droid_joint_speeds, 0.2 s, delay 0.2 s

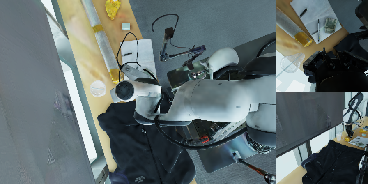R joints 3 42 -23 -108 10 144 -70, 561 -237 125, -13 -15 -98, -72 69 -1, 37. Camera 588 -75 1076, -5 -15 -99, -95 32 0

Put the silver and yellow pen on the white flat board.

[0.00, 0.00, 0.00, -0.01, 0.00, 0.00, 0.00, 0.60]
